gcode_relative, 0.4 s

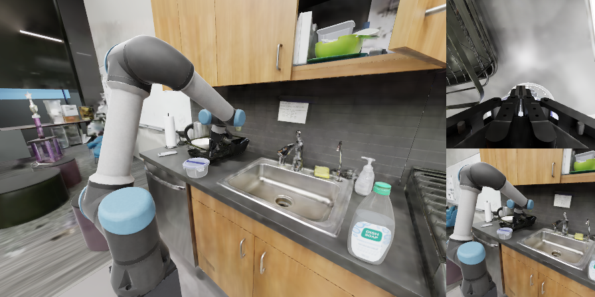R 538 304 231, -11 29 -95, -36 -90 -24, 1. Camera -72 -413 568, 67 68 -31, 70 -71 -3

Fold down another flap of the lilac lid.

G91 G1 X-21.0 Y52.3 Z0.3 A-12.0 B-1.7 C35.5 S0.0
